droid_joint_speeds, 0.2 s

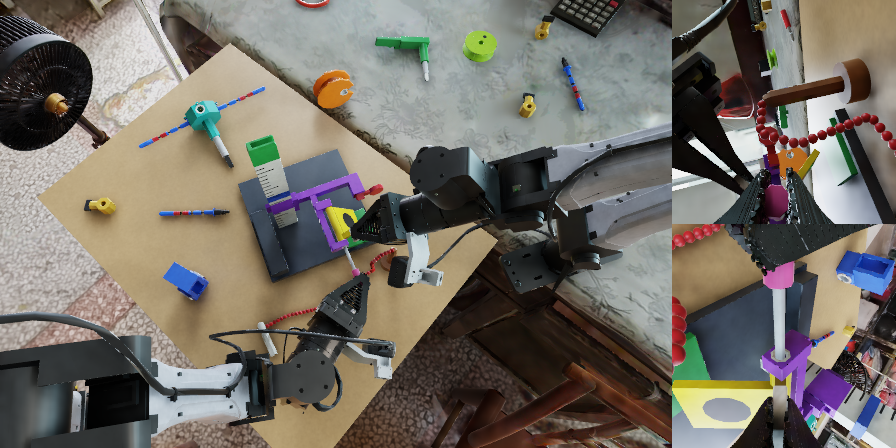R joints 67 70 28 5 -5 -107, 124 -77 107, 24 76 -60, -5 63 78, 6. L joints -99 118 42 61 -49 89, 53 -56 82, 63 -75 -19, 2 26 -97, 10. Camera -83 15 709, 36 -10 -93, -32 -95 -2

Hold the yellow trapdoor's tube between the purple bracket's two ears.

[0.00, 0.00, 0.00, 0.00, 0.00, 0.00, 1.00, 0.07, 0.02, -0.02, 0.08, 0.03, 0.06, 1.00]
